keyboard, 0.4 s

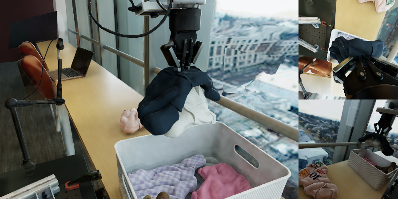R 84 166 552, 0 100 0, 76 0 65, 12. Camera 527, 0 39 92, 100 0 0

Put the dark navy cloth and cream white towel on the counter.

> a28 r14 w51 x11
